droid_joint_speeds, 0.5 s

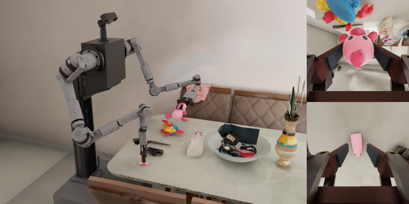R joints 131 -60 -127 -97 48 111 -157, 388 -298 38, 1 1 -100, -27 96 1, 45. L joints -116 -99 62 -83 -58 127 -93, 472 212 172, -15 -94 -29, 99 -16 0, 64. Camera 944 -1678 926, -32 88 -34, 94 34 0

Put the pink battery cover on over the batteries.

[-0.03, 0.00, -0.03, 0.03, -0.01, -0.06, -0.03, 0.50, 0.00, 0.00, 0.00, 0.00, 0.00, 0.00, 0.00, 0.72]
